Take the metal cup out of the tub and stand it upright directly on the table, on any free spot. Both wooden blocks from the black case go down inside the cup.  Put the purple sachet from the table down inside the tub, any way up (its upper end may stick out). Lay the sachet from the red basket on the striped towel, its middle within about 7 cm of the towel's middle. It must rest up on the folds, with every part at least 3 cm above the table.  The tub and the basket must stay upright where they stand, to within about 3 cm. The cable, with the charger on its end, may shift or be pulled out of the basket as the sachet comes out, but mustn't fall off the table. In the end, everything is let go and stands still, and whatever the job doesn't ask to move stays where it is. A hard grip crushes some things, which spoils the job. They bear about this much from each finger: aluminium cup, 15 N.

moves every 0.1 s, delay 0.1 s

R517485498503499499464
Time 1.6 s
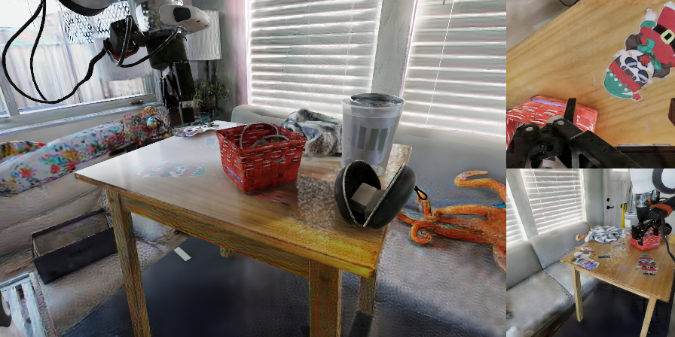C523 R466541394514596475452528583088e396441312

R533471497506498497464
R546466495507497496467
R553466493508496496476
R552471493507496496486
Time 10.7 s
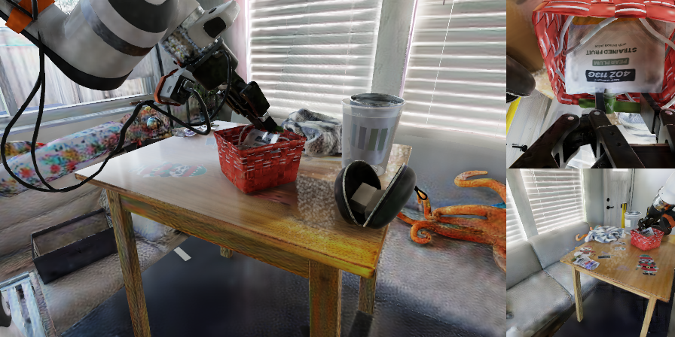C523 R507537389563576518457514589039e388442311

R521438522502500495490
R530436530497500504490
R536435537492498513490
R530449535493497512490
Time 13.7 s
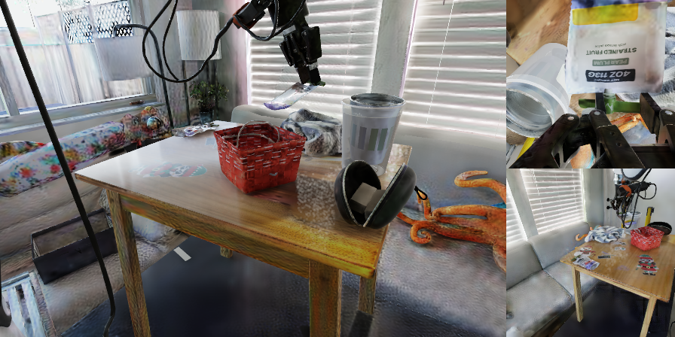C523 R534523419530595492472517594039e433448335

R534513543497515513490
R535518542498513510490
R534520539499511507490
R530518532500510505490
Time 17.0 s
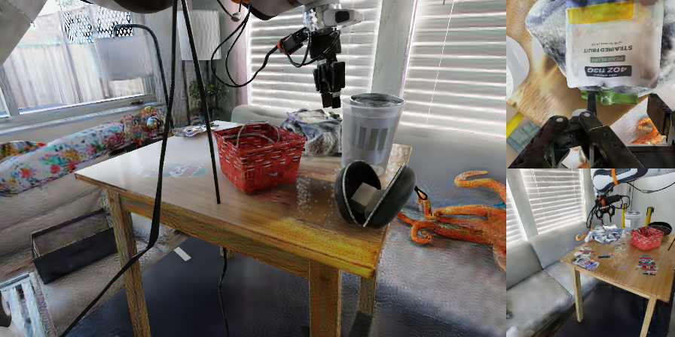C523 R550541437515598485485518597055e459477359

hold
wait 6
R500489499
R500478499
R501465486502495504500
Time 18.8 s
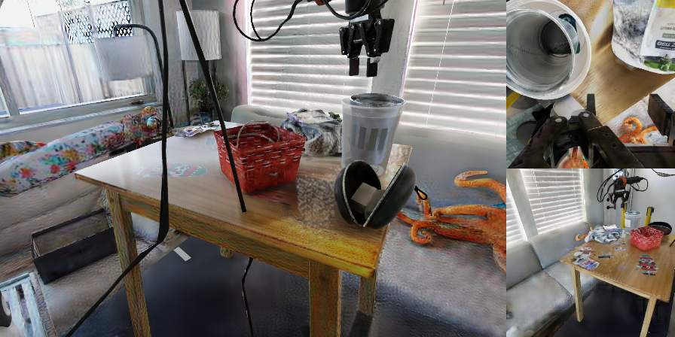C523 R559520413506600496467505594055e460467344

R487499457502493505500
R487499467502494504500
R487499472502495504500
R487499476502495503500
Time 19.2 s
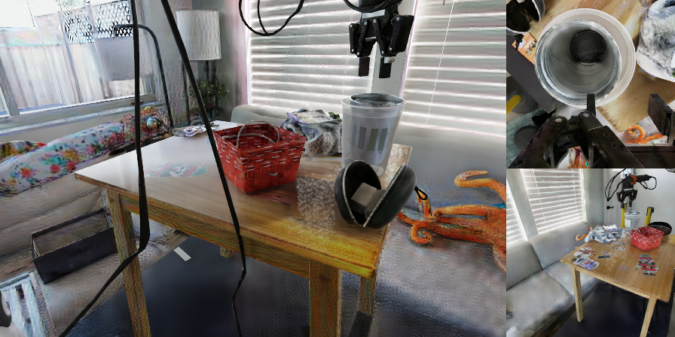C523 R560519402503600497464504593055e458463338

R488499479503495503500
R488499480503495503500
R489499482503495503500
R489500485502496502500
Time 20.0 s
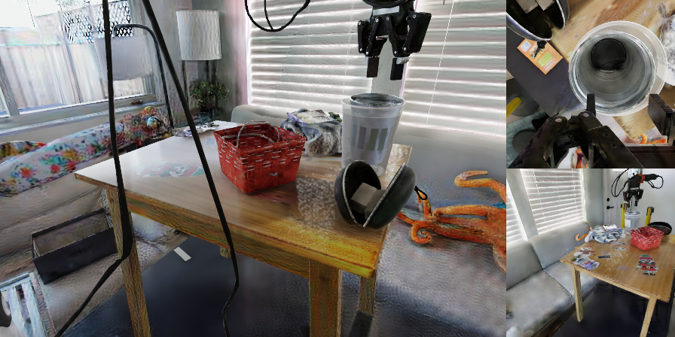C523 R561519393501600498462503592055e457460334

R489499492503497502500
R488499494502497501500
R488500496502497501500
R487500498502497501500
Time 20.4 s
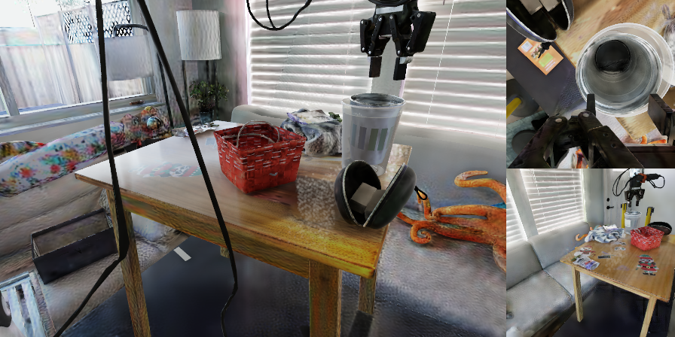C523 R561519392501600498462502592055e457459333

R488500498502497501500
R488500497502497501500
R488501497501497502500
R490503497
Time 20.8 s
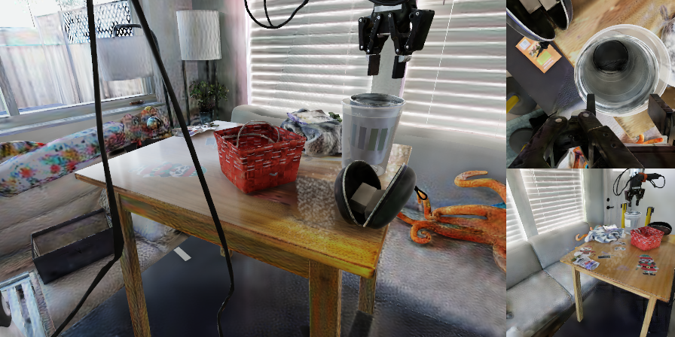C523 R560517391501600500460501592055e455458332

R493505498
R496507500
R499505501
R501503501
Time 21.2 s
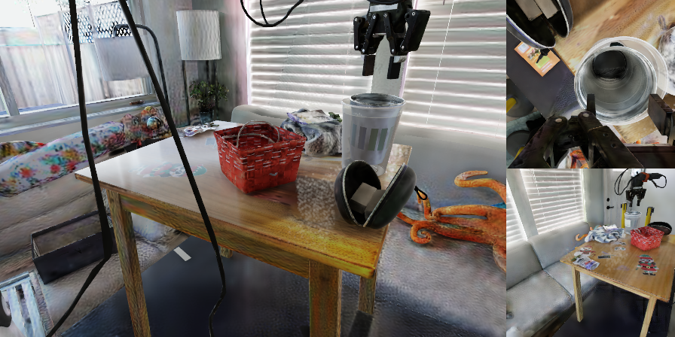C523 R558519391500600499459500591055e454457332

R502500501
R503499501
R503499501
R502499501
R502499501
R502499501
R502499501
R502499501
R502499501
R502499501
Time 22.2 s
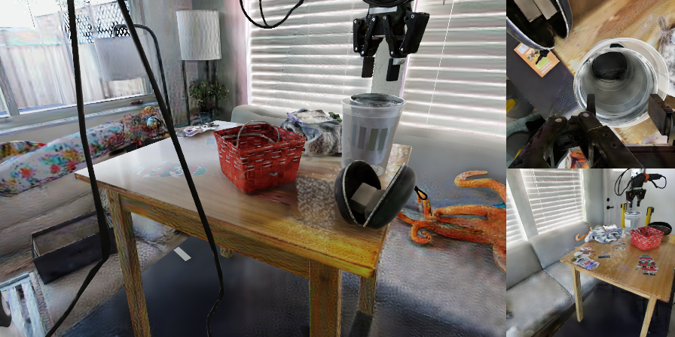C523 R558519391500600500459500591055e454457331

hold
hold
R501502501
R500502501
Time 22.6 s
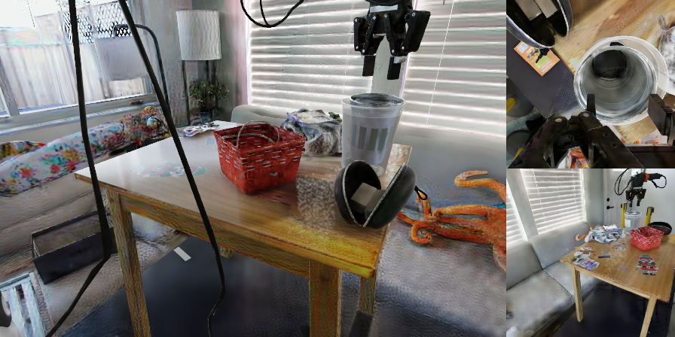C523 R558518391500600500459500591055e454457332

hold
hold
hold
hold
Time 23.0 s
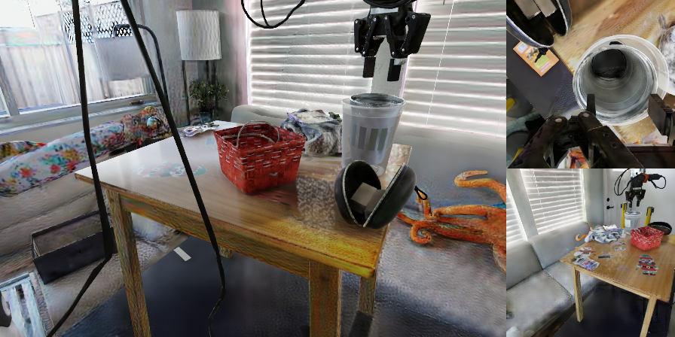C523 R558519391500600500459500591055e454457332

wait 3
R498509499500500500486
R497517499500500500486
R497518499500500500489
R497522499
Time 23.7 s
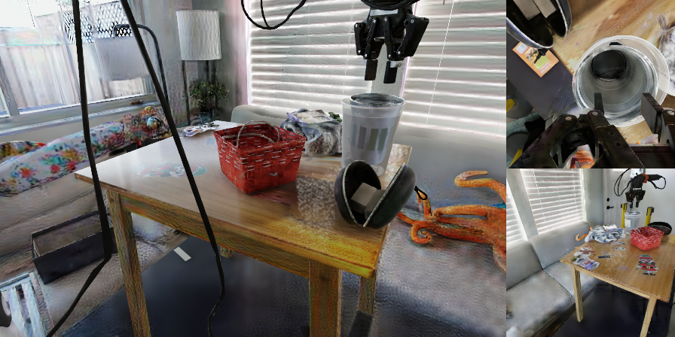C523 R558521391499600499458500591041e455457332

R498521499
R498520499
R498515498
R499513498
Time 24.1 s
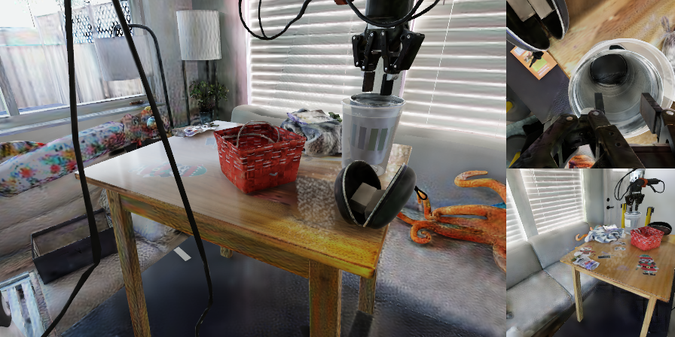C523 R558526392498600499458500591041e455458332

R499512497
R499513497
R499514497
R499514497
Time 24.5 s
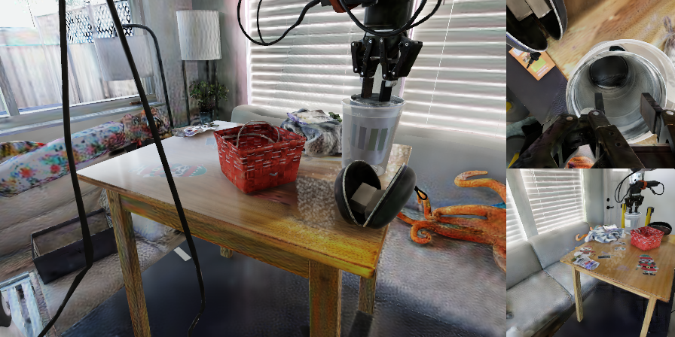C523 R558528392498600499458500591041e455458332

R499511496
R499508496
R500505496
R500504496
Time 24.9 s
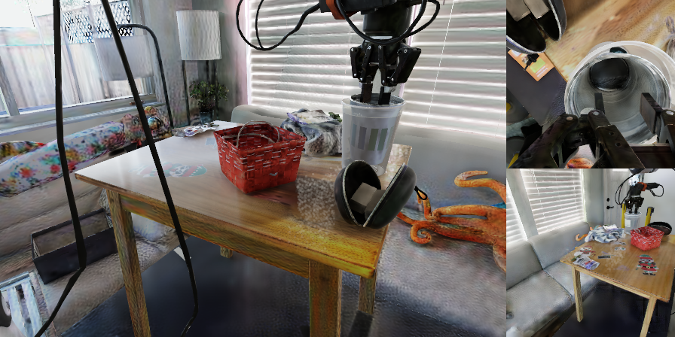C523 R558530392498600499458500591041e455458332

R500504497
R498503496
R497501497
R496498497
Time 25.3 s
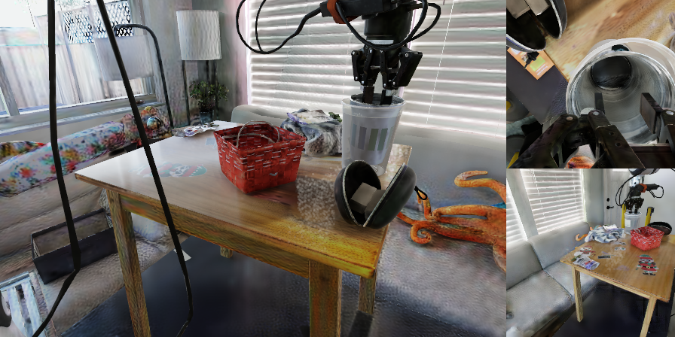C523 R558532391499600500458500591041e454457331

R496497498
R497497499
hold
hold
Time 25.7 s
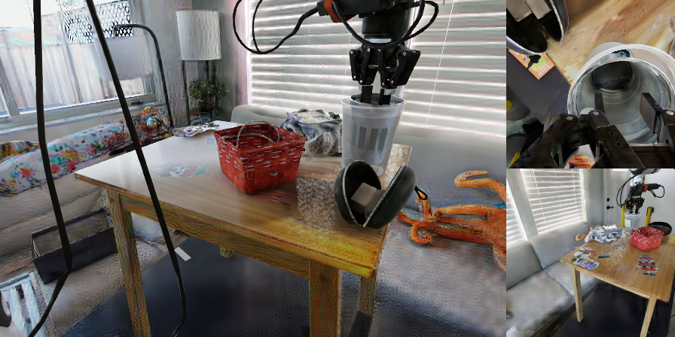C523 R557531391500600500458500591041e453456331

R501502501
R502502501
R502501501
R502501501
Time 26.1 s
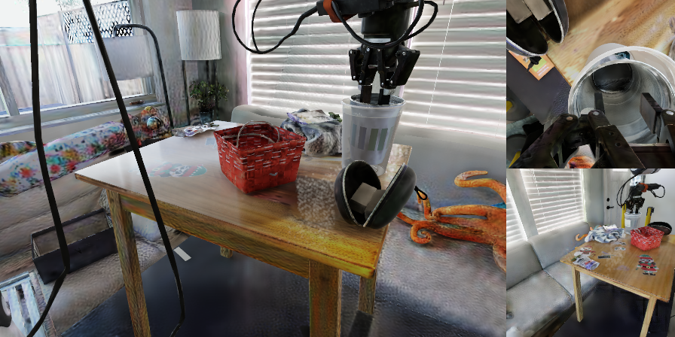C523 R557531391500600500459500591041e453456331

R502501502
R502501502
R501501502
R501501502
R501505502500500500518
R501509502500500500518
R501511502500500500515
R500510501500500500506
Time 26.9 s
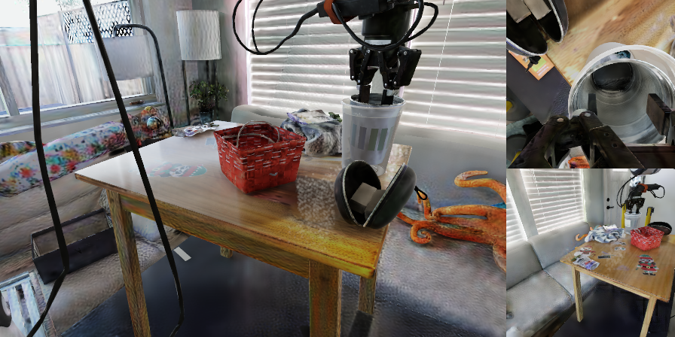C523 R557532391500600500459500591059e453456331

R500509501
R500509500
R499509500
R499510499
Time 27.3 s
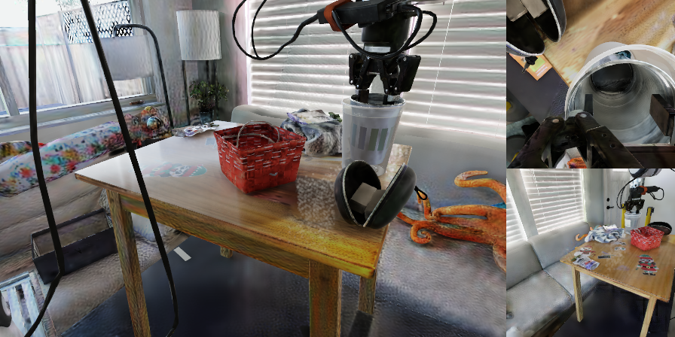C523 R558534391500600501459500591059e454456331

R499510499
R499509499
R499508499
R498508499
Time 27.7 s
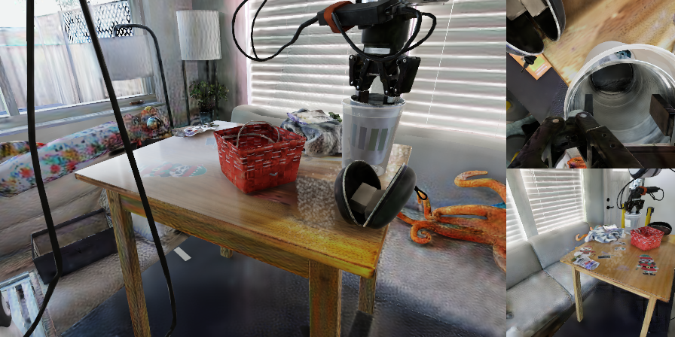C523 R558535391500600501459499591059e454456331

R498508499
R498508499
R498507498
R498507498
R498506498
R498506498
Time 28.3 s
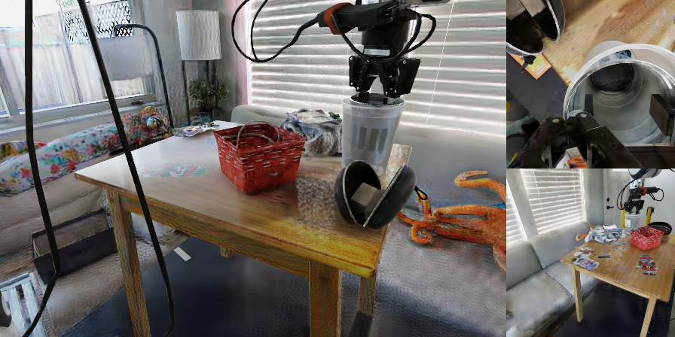C523 R558535391501600501459499591059e454456331

R498506498
R498505498
R498505498
R498505498
R498505498
R498505498
R498505498
R498505498
R498495498
R498485498
R498465498
R498446498
R498425498
R498413499
R495409501
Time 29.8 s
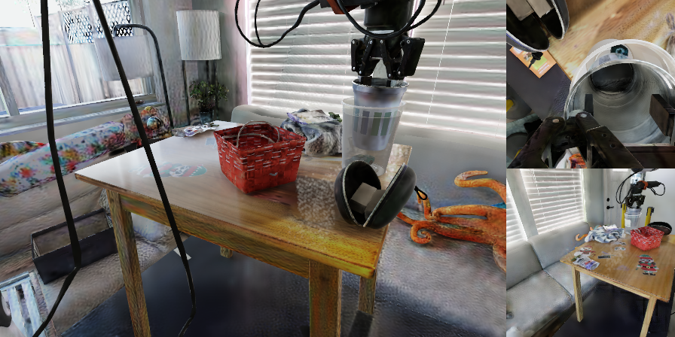C523 R558522391501600500459500591059e453456331

R493411503
R495436503
R499461503
R503483501
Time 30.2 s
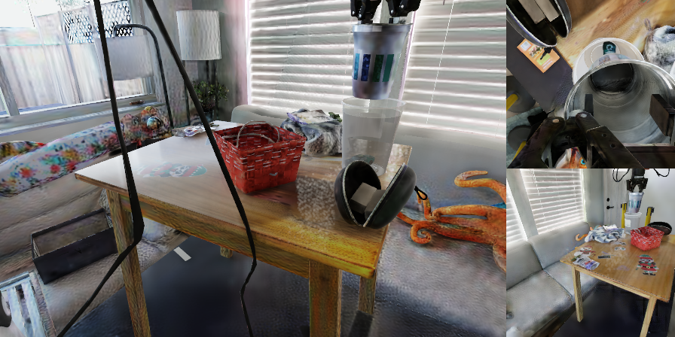C523 R555501392501600501459500591059e453456332

R505494500
R504495498
R502492498
R502488498
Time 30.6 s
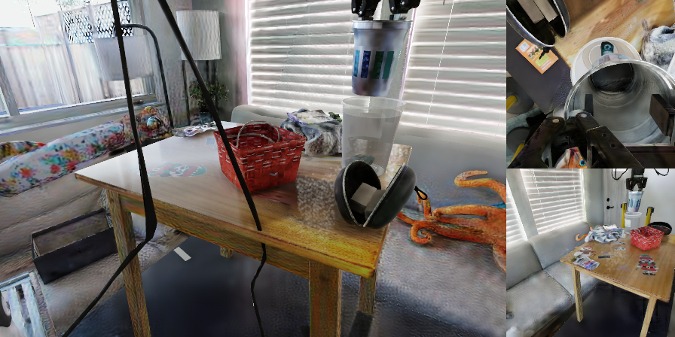C523 R555503392499600500459499591059e455458333

R503485499
R503486498
R502490499
R501496499
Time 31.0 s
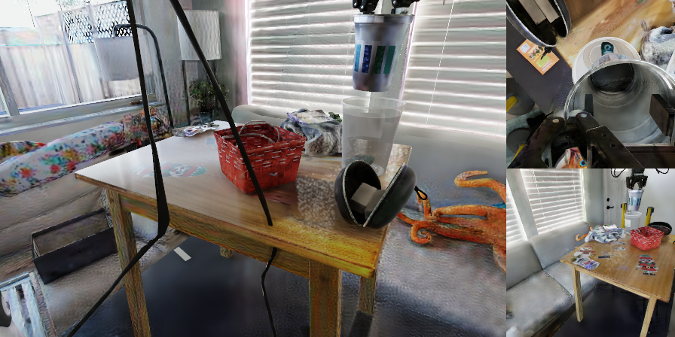C523 R556499392500600500459500591059e456459334

hold
R500503499
R500503499
hold
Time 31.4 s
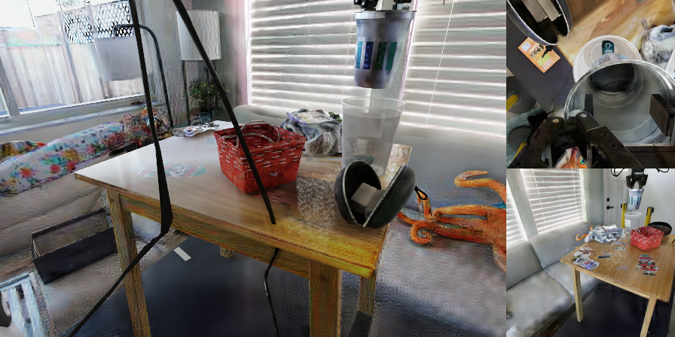C523 R556499392500600500459500591059e456459334

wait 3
R486500506500499500500
R473500513500497500500
R460500519500496500500
R464499516500497499500
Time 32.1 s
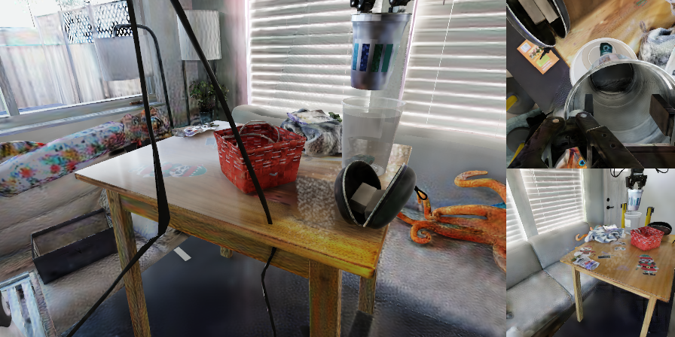C523 R553500394499600499457500590059e454458334

R459499516501497499500
R456500515
R451502517502498500500
R460502513
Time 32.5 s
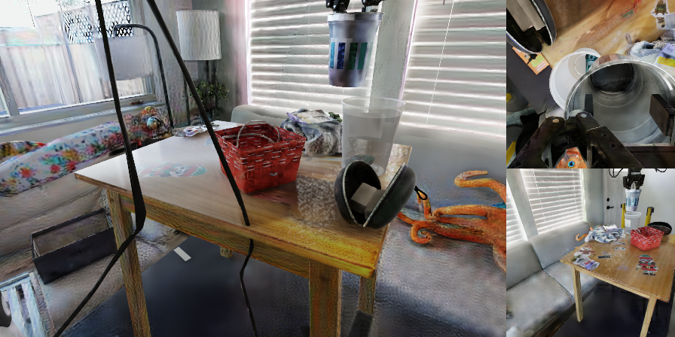C523 R543499400500600499453501588059e447453333

R458504514501499500500
R456506516502499500500
R451508519502498500500
R460507514
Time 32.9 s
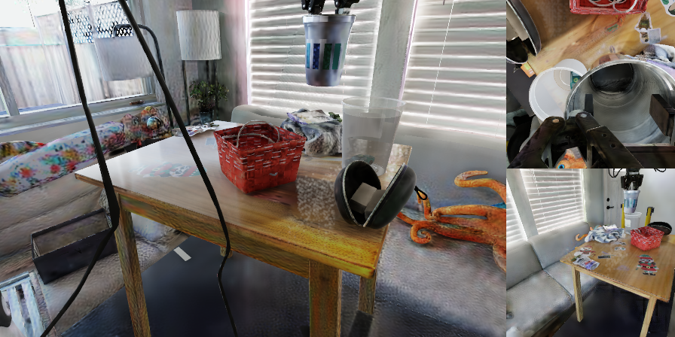C523 R533500405500600499449501586059e440449332

R459509514502499500500
R458512514502499500500
R454516517502499500500
R463513513
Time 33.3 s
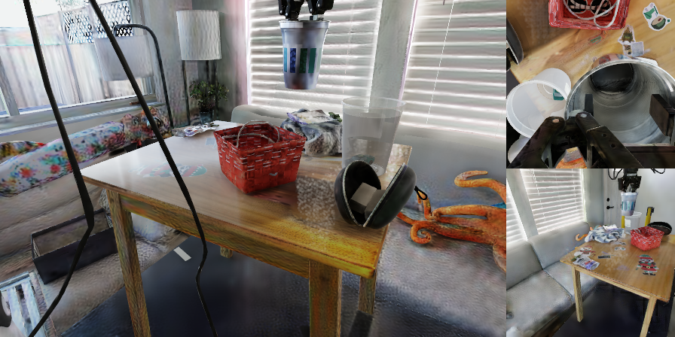C523 R523502409500600499446501584059e434446331

R461515513501499500500
R460518514
R456522516502499500500
R464518512
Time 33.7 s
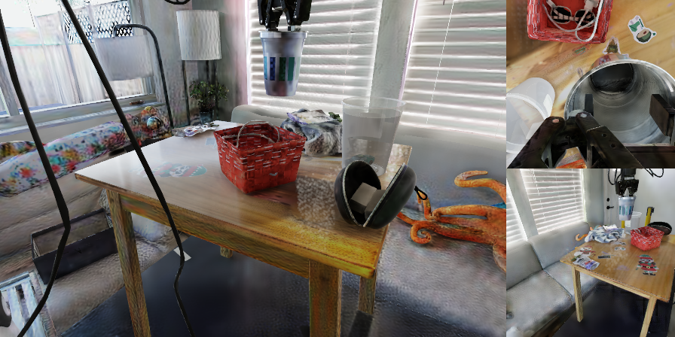C523 R513507414500600498444501583059e429445330

R463518512502499500500
R461519512
R457522515502499500500
R465518511
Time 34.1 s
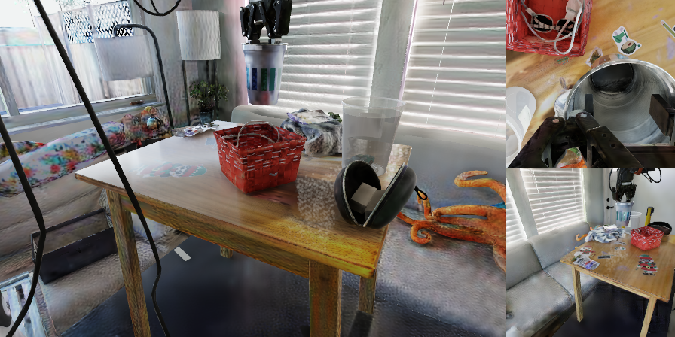C523 R504512419499600498441501581059e425444330

R466523510502500499500
R468528509502500499500
R469530508
R474537506
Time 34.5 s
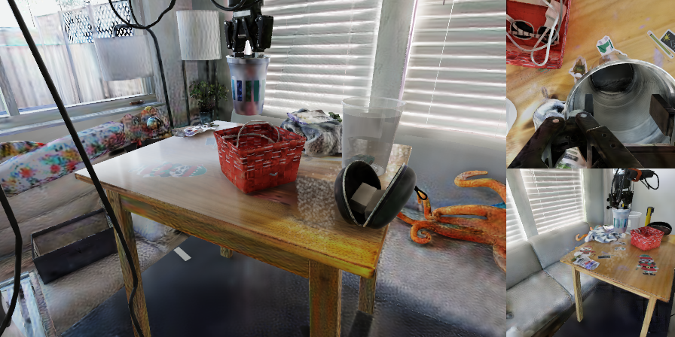C523 R496519422500600498439501579059e422443329

R480538503
R485534500
R489531499
R491526499
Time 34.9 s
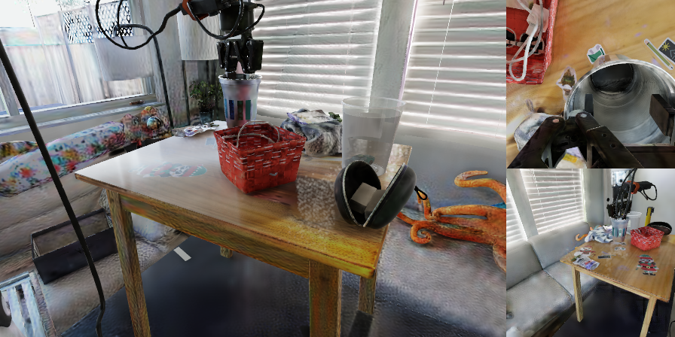C523 R493529423500600498439501579059e421443330

R492522500
R493519501
R494517501
R494513502
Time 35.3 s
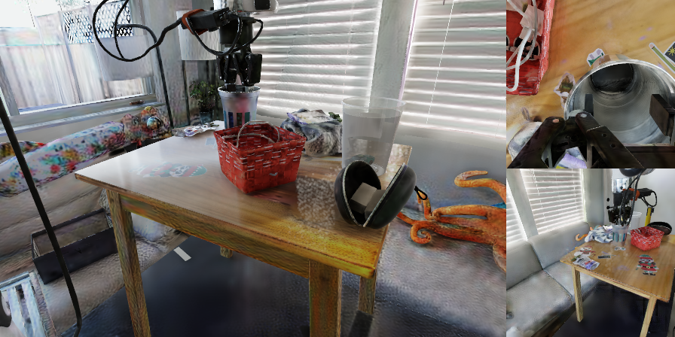C523 R492535423500600499439501579059e421443330

R494513502
R495512502
R495513502
R495513502
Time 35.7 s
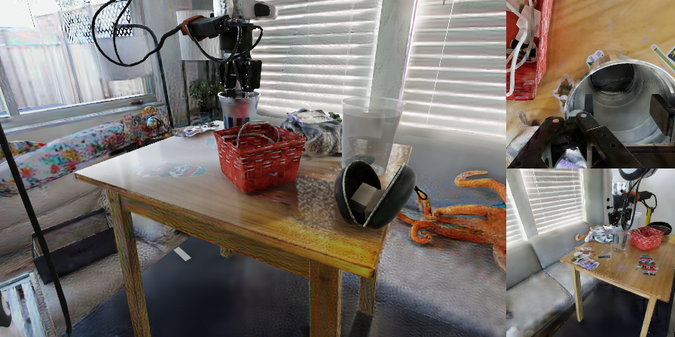C523 R492537423500600499439501579059e421443330

R495511502
R495508502
R495506502
R495504502
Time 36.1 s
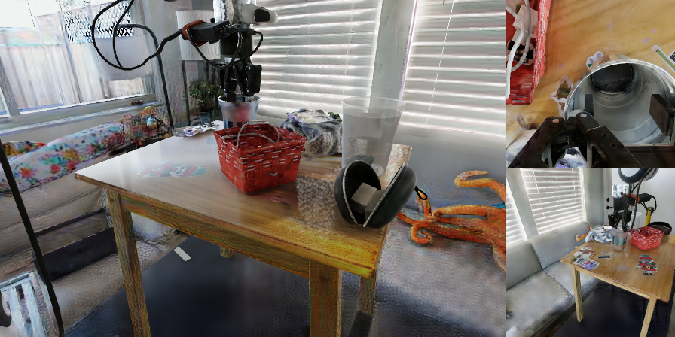C523 R492539423500600499439501579059e422443330

R495504502
R496503502
R497502500
hold
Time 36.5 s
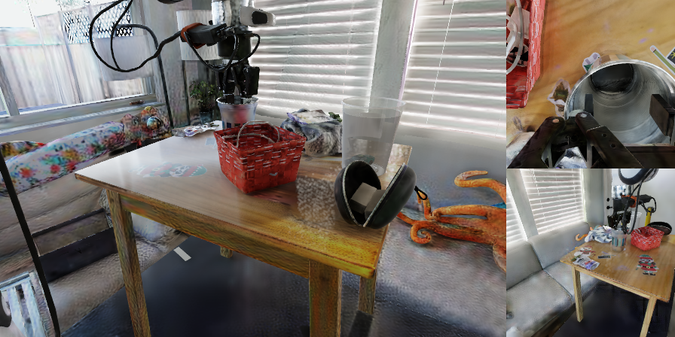C523 R491540424500600500440500580059e421443330

hold
R501498498
R501498498
R500498499
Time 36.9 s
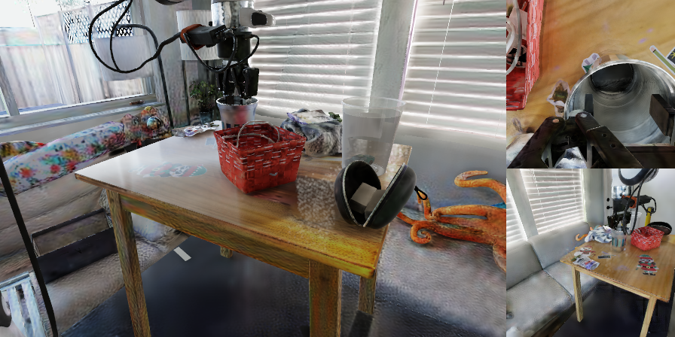C523 R491540423500600500441500580059e421443330

R499498499
R498499500
hold
hold
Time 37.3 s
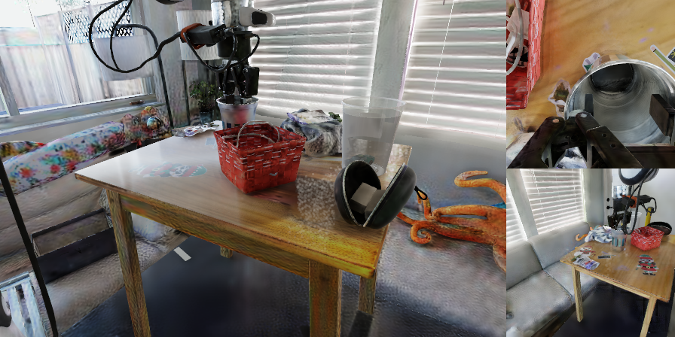C523 R491540423501600500440501580059e421443330

hold
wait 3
R501500500500499501488
R501500500500499501488
R501500500500499500490
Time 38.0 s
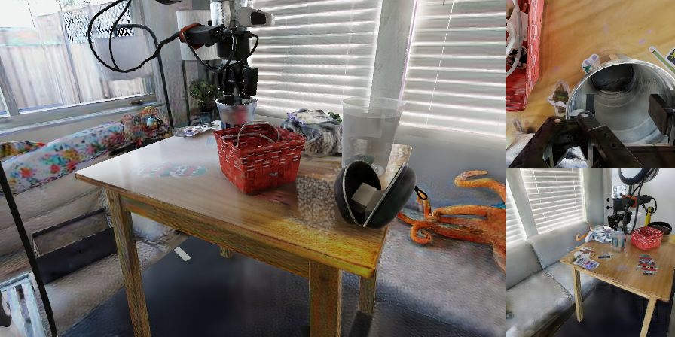C523 R491540423500600500441500581047e421443330

hold
hold
R500500500500500500500
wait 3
R500485500
R500470500
R498457506500499501500
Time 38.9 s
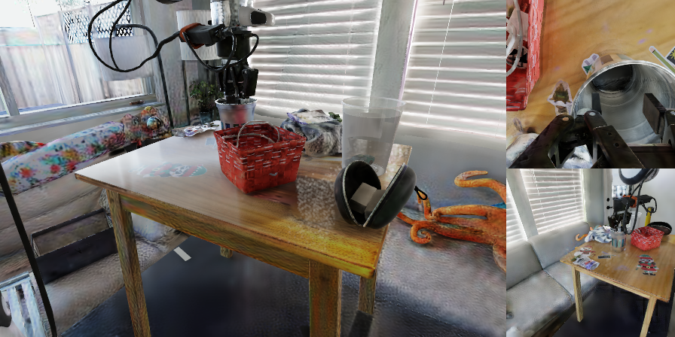C523 R491538423501600500441500580046e420443330

R496450512
R491463525498497503500
R486480537497496504500
R484496545496495505500
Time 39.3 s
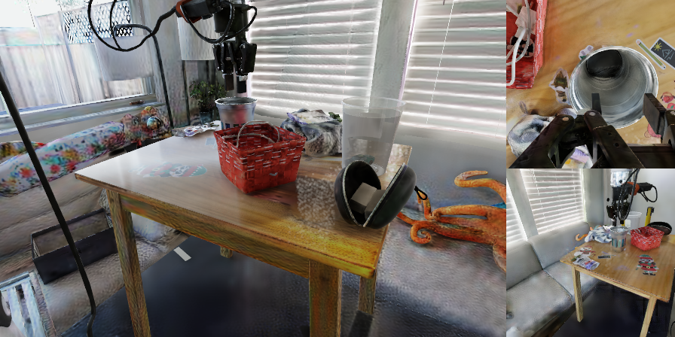C523 R489526427501600501438500579046e420443330

R486506551495495505500
R490509552494496505500
R492509552494497504500
R493510552494498504500
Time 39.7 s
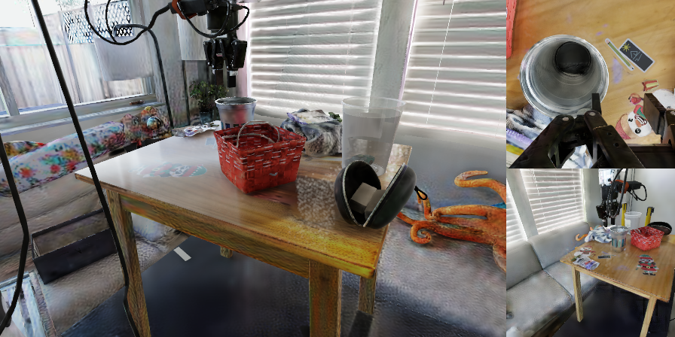C523 R482527440497600498432499573046e427446337

R492512553494498504500
R492513551495498504500
R493518551495498503500
R493522549495499503500
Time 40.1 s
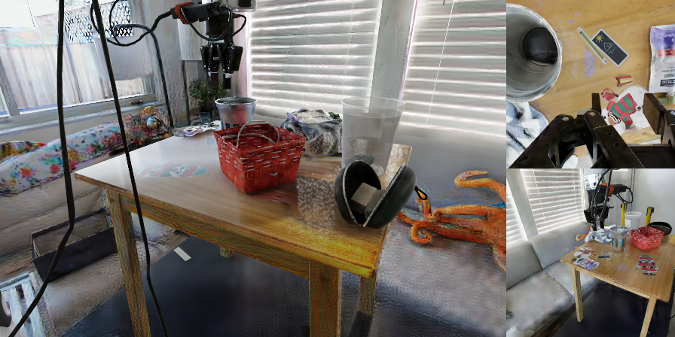C523 R478530453494600495428499569046e435453347

R494524547495500503500
R493528546495500502500
R494530545495500502500
R495530542495500502500
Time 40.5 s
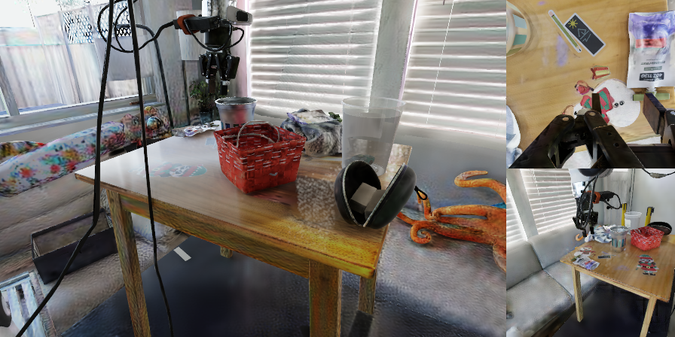C523 R474537465491599492425499566046e440461357

R498523533496501501500
R500521528496502500500
R501517524496502500500
R501515522496502499500
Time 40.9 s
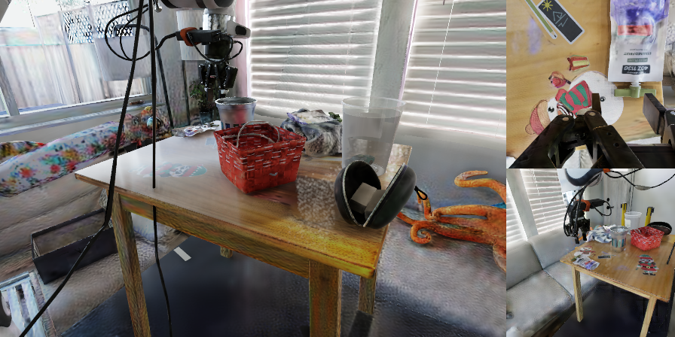C523 R472543473489599490423498564046e443470365

R500515520497503499500
R501515517497503499500
R502514514497503498500
R503512512496503498500
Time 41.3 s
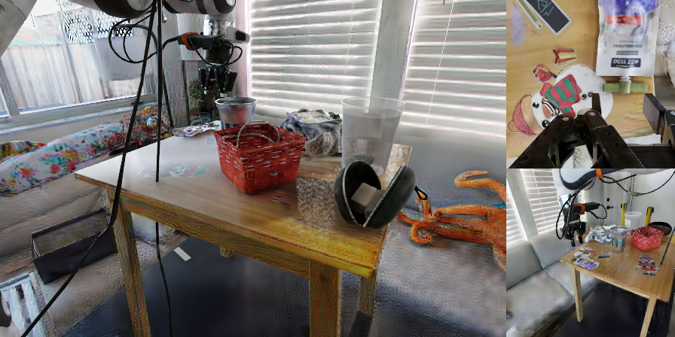C523 R471546477487599490422496563046e443475370

R502511511496503498500
R502511511496503498500
R502512511497502497500
R503510509497503497500
